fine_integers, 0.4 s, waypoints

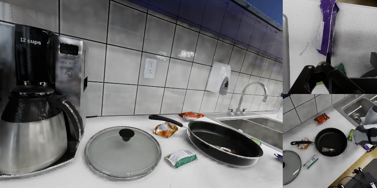R 374 -240 97, -2 -2 -100, -16 99 -2, 70. Camera 246 470 297, 90 -39 -20, -37 -92 14
37431,-24024,9739,2451,-31149,287,6991

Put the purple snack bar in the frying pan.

34366,-27125,9777,879,-31374,77,7038
